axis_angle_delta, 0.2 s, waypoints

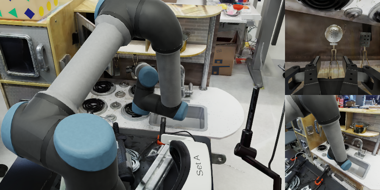R 778 49 145, 88 32 -35, -35 94 -1, 42. Camera -378 -181 786, 81 15 -56, 18 -98 0

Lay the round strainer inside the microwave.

position: 0.4 0.2 -0.1; rotation: 0.47 -0.61 -0.63 1.3; gripper: 4.2
